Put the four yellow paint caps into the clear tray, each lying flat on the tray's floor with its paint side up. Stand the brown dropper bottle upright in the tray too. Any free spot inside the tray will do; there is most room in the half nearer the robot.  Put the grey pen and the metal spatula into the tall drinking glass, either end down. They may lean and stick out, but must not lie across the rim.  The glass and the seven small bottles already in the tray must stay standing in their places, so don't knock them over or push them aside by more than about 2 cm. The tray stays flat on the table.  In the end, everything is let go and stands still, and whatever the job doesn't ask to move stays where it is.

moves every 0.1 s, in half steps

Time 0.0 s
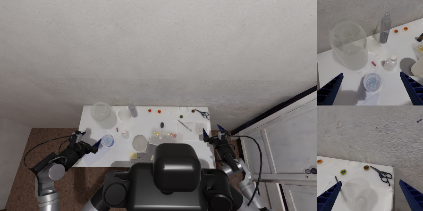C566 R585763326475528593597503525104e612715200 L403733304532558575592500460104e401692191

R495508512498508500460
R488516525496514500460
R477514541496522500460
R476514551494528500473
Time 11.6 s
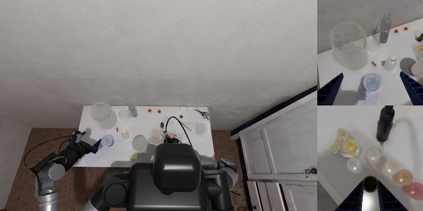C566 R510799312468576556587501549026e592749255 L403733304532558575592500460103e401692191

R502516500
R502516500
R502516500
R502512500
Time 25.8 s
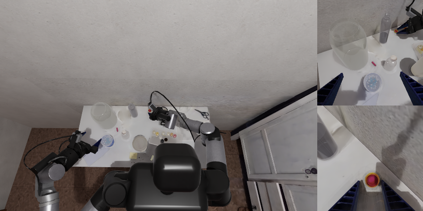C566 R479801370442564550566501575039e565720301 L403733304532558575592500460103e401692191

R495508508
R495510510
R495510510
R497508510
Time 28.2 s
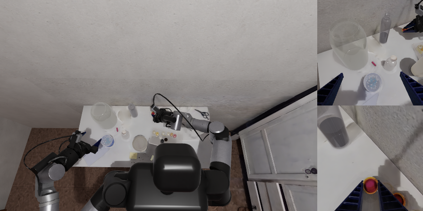C566 R486794361438565544558499582026e578715300 L403733304532558575592500460103e401692191

R532472444502492502490
R534476440500494502490
R517482463
R516482465
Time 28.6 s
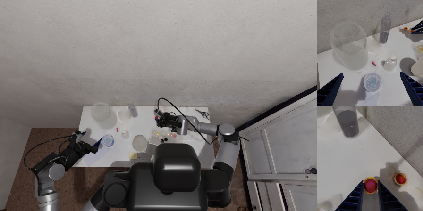C566 R492791351436565542555500584026e589714296 L403733304532558575592500460103e401692191

R527480454502496502490
R536480442
R519484463
R519482463500496502490
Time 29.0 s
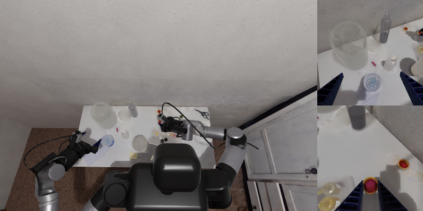C566 R498789342435564541553500585026e598713291 L403733304532558575592500460103e401692191

R529478454
R536480442e551500455
R517486461e530506470
R517486463502498502490
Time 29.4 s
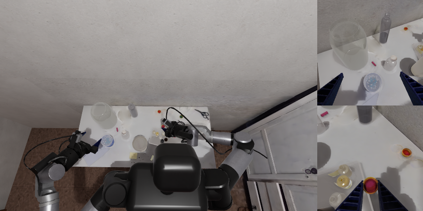C566 R504787333435564540552500585026e606713284 L403733304532558575592500460103e401692191

R525482452
R532486438
R517486463
R517498463
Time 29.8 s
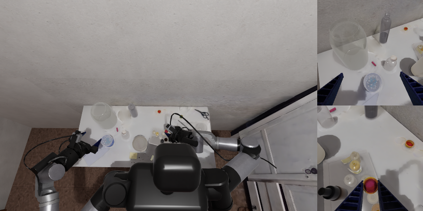C566 R510785323435564540552500585026e613712277 L403733304532558575592500460103e401692191

R525504452
R531514434
R524528448
R517540461
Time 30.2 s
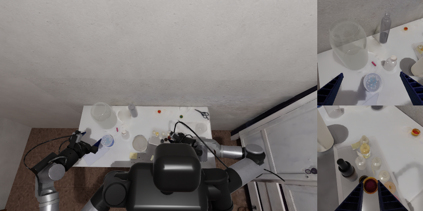C566 R515790312434564540552499586026e618714268 L403733304532558575592500460103e401692191

R514540475
R509532481
R505518490
R498516500
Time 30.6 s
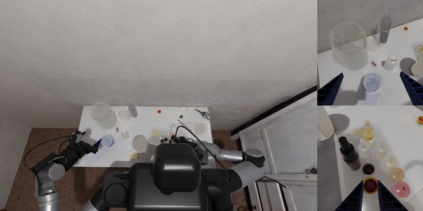C566 R517796308435564540552500585026e618718263 L403733304532558575592500460103e401692191

R494516506
R496518504
R496516504
R496514504
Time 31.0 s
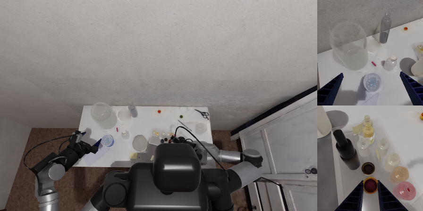C566 R517800308435564540552500585026e617721263 L403733304532558575592500460103e401692191

R496510504
R496510502
R496510502
R496508504
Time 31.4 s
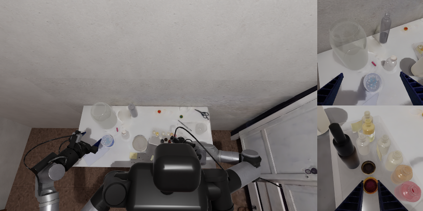C566 R516802308434564540552500585026e616722263 L403733304532558575592500460103e401692191

R496502504
hold
hold
hold
hold
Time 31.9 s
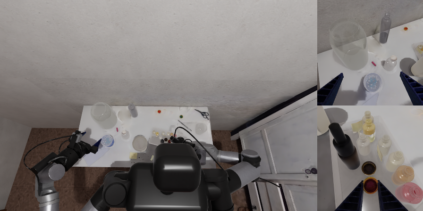C566 R516802308434564540552500585026e616723263 L403733304532558575592500460103e401692191

R500500502500498500514
R500500502500498500509
R502500502500500500505
hold
